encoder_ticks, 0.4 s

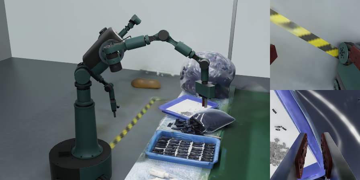R joints 61 79 74 47 13 55 -37, 818 -472 93, 5 -5 -100, 27 -96 7, 15. L joints -82 -89 105 -103 18 46 -22, 300 412 -334, 10 1 -99, 2 -100 -1, 86. Base. Camera 152 -2238 864, 12 93 -34, 99 -13 0
2745,2946,2886,2586,2196,2676,1625,15,1110,1035,3245,880,2255,2571,1792,86,0,0,2048

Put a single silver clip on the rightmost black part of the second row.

2698,3057,2938,2577,2202,2682,1632,16,1110,1035,3245,880,2255,2571,1792,86,0,0,2049
